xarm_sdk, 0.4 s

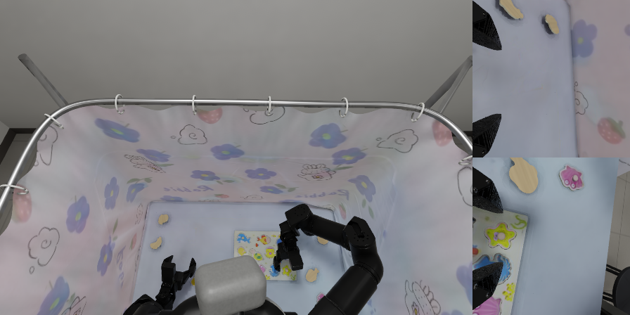R 206 -256 51, -47 -9 -88, -17 98 -1, 70. L 251 230 88, 76 -8 -64, -10 -99 0, 88. Camera 77 -24 1343, 49 1 -87, 1 -100 0
right.set_servo_cartesian([206.2, -256.0, 51.5, -179.3, -28.5, -170.3])
right.set_gripper_position(644)
left.set_servo_cartesian([250.9, 230.0, 87.6, 179.6, -50.2, -5.7])
left.set_gripper_position(807)

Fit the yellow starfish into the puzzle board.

right.set_servo_cartesian([207.7, -237.2, 97.8, -179.7, -28.2, -169.9])
right.set_gripper_position(640)
left.set_servo_cartesian([251.2, 230.0, 87.7, 179.7, -50.2, -5.7])
left.set_gripper_position(808)
